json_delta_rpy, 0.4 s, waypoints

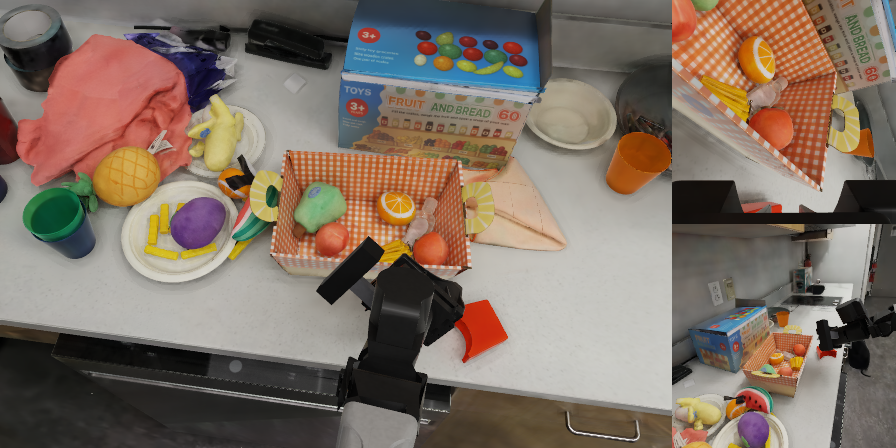R 466 -112 84, 83 -25 -50, 31 -53 78, 24. Camera 156 -1 769, 50 6 -86, 13 -99 0

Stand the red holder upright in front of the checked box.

{"arm": {"position": {"x": -44.7, "y": 5.6, "z": -15.3}, "rotation": {"roll": -14.0, "pitch": -2.1, "yaw": -8.8}, "grip": 0.32}}
